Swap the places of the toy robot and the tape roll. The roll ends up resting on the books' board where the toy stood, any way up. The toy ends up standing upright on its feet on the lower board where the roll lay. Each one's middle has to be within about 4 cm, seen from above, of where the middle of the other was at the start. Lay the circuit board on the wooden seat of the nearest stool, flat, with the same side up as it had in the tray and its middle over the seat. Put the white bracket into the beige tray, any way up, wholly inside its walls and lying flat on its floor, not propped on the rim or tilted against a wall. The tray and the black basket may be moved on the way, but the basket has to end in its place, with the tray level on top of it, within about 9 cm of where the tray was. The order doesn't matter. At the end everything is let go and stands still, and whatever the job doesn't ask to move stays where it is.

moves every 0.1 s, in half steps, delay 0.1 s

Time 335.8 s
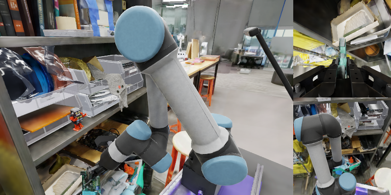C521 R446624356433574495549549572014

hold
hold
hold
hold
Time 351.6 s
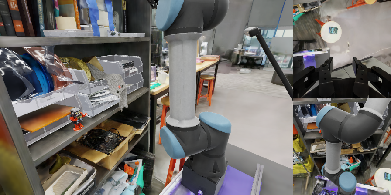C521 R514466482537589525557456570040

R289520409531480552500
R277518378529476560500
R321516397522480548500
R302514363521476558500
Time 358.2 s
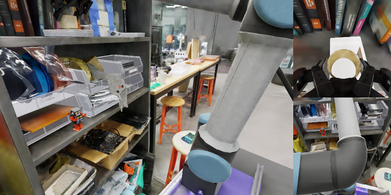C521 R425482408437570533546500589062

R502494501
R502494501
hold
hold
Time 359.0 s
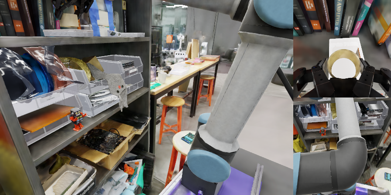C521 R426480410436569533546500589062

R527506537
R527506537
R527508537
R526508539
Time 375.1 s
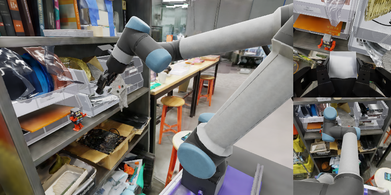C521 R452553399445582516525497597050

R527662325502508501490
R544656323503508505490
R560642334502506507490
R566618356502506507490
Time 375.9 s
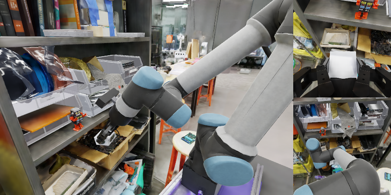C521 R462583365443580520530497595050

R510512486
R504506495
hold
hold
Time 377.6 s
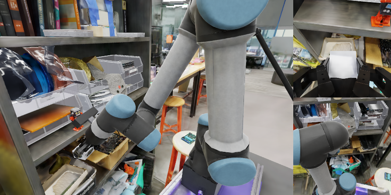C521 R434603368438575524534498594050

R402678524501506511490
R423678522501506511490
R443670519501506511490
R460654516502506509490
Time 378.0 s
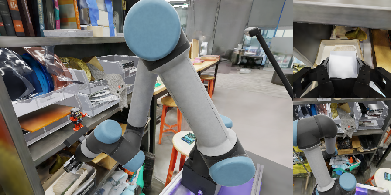C521 R422624371435572525536499593050

R473630513502504509490
R485596510500504506490
R491562508
R495536505
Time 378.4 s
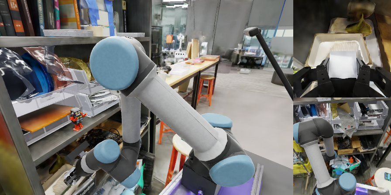C521 R420638372434570527537500593050

R496518505
R496508505
R497504503
R497500503
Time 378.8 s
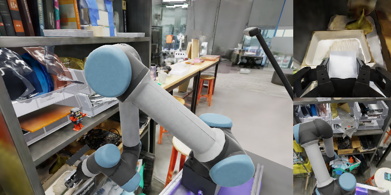C521 R420641372433570527538500593050

R497500503
R497500503
hold
hold
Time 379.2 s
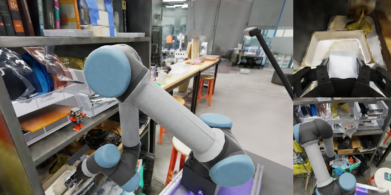C521 R419641372433569527538501592050

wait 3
R491504504501498498490
R481508509
R471510515501496498490
R464514517500494500490
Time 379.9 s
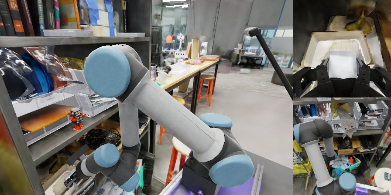C521 R418641373434570527538500593050

R462514518
R459514520500494500490
R459516520
R459516520500494500490
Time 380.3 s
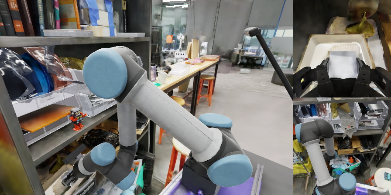C521 R413643376433570526536500593050

R459516520
R459516520500494500490
R462520518
R462524516
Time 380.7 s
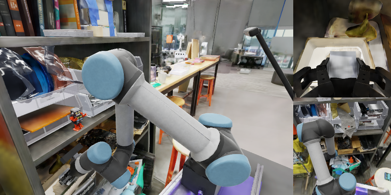C521 R408645378432569524534500594050

R463528514
R463530512
R464532510
R471526508
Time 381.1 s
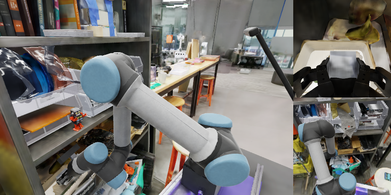C521 R404648380432569524533500594050

R477530506
R484534504
R489534503
R491532502
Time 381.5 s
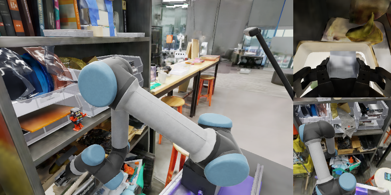C521 R401652381432570524533500594050

R494524500
R496520501
R496514499500500500516
R498510499500500500516
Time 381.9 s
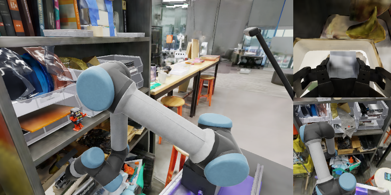C521 R400655381432570524533500594050

R498506499500500500516
R498502499500500500516
R499500498500500500516
R501500498
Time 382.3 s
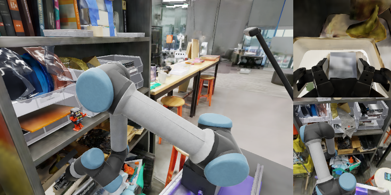C521 R400655381432570524533500594066

R505490497
R512480495
R517470492
R521460491
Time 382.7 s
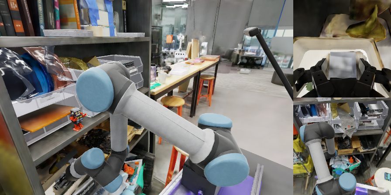C521 R401654381433570524533500594066

R522456490
R524452490
R522456490
R526460489
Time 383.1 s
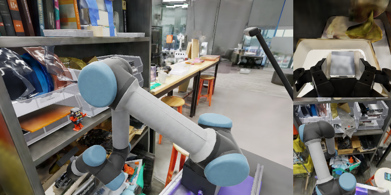C521 R404650380433570524533500594066

R530466488
R535468485
R537470486
R538472484
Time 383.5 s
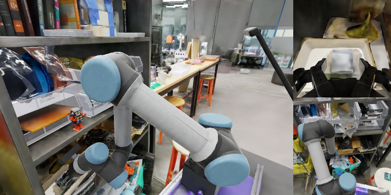C521 R407647379433570524533500594066

R535474485
R533476486
R529476487
R524478488
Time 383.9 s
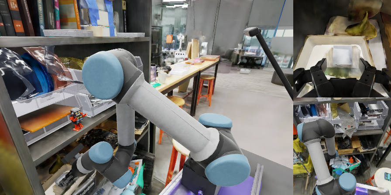C521 R412644377433570524533500594066

R526476489499498502519
R529472487499498502519
R533468486499500502519
R535466485499500502519
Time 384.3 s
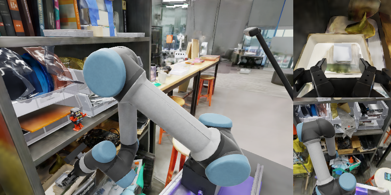C521 R415642376433570524533500594074

R535464485499500502511
R527470487
R519476491
R510484494
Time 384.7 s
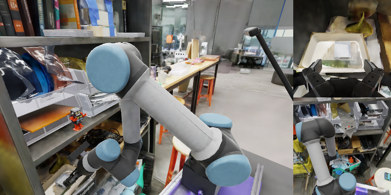C521 R419639375433570524533500594085

R505488497
R503490497
R501492498
R501492498
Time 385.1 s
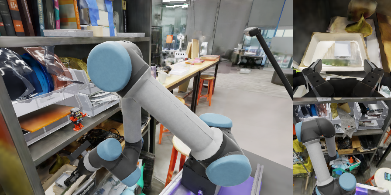C521 R419638374432570524533500594085

R501496498
R500498500
R500500500
hold
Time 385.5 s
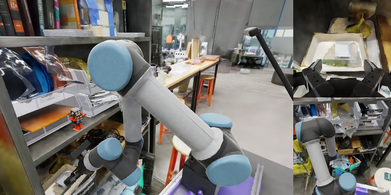C521 R420638374432569524533500594085

hold
hold
hold
hold
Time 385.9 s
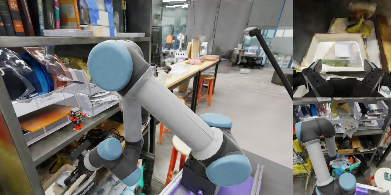C521 R420637374432569524533500594085

hold
hold
hold
hold
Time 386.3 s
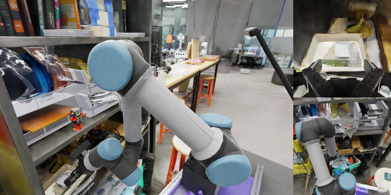C521 R420637374432569524533500594085

hold
hold
hold
hold
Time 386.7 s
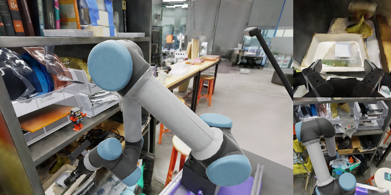C521 R419637374432569523533500594085

done
